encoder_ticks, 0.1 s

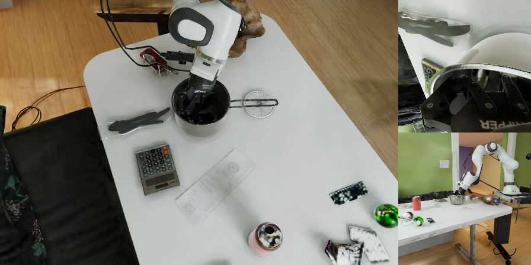R joints -2 44 15 -108 -89 149 58, 657 102 30, 44 -31 -84, -35 80 -48, 42. Camera 1125 140 823, -46 0 -89, -2 100 1
2024,2544,2216,822,1039,3749,2709,42

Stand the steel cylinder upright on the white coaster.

2027,2556,2215,835,1040,3748,2708,2
